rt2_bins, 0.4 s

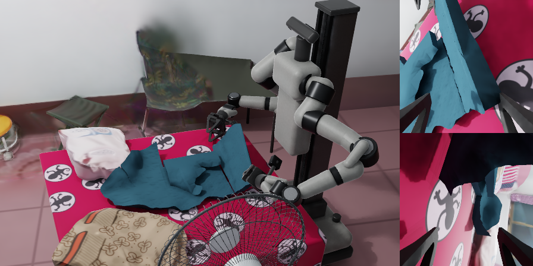R 281 -207 56, 73 61 -31, 24 20 95, 63. L 259 186 103, 0 -86 -51, -66 38 -65, 70. Camera 928 1435 1275, -28 -78 -56, -94 34 0

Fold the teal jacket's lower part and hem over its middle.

0 128 128 128 128 128 128 76 132 128 131 132 139 133 58
